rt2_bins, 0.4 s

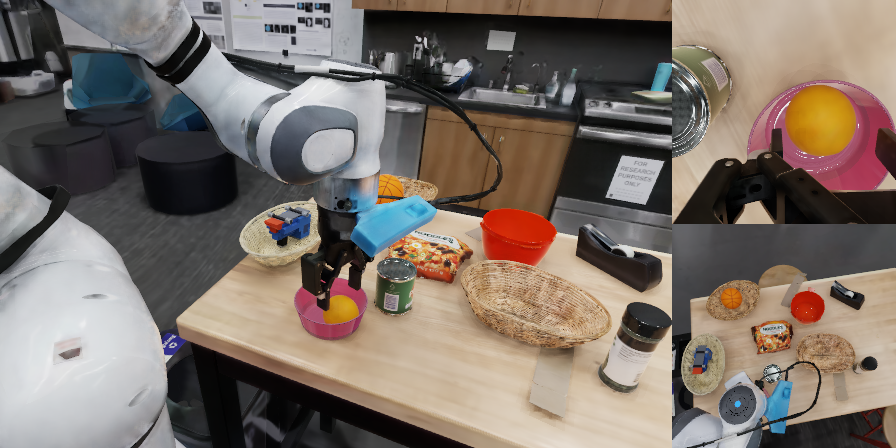R 337 -50 68, -2 2 -100, -99 17 2, 69. Camera -99 -320 482, 73 47 -49, 55 -84 2

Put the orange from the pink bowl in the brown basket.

0 128 129 118 128 128 128 56
